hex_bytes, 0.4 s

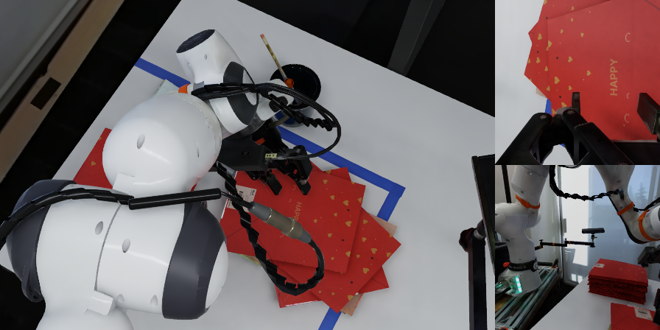R 80 1144 459, 47 78 -42, -77 59 23, 61. Camera 1251, 0 91 40, 100 0 0

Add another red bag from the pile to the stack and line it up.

7FC9F26CF8738E7822508
